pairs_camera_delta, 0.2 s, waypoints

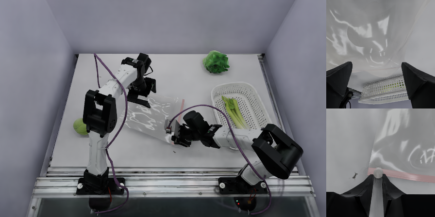R 58 151 991, -71 21 67, 15 -88 44, 15. L -63 -50 1033, 9 44 89, 29 -87 40, 83. Camera 972, 0 -50 -87

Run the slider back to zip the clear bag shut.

R: position x=+5 y=+21 z=-5 rotation rx=-3.4 ry=-0.8 rz=-3.7 grip=+13 | L: position x=-6 y=+16 z=+25 rotation rx=-2.2 ry=-2.8 rz=+1.4 grip=+1
